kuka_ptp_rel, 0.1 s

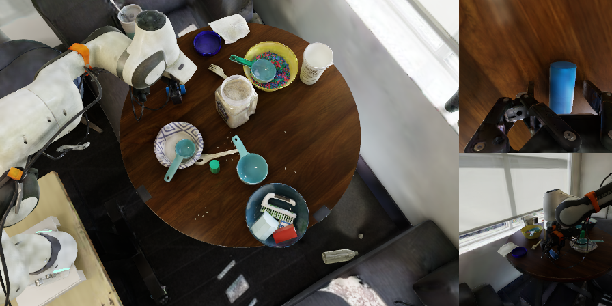R joints 7 23 12 -96 -8 119 46, 633 199 10, 1 -1 -100, 38 93 -1, 67. Camera 504 -317 968, 16 25 -96, 84 -54 0

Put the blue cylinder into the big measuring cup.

PTP_REL {A1 0.11, A2 -0.05, A3 0.09, A4 -0.10, A5 -0.03, A6 0.01, A7 0.23}
GRIP(66.6)
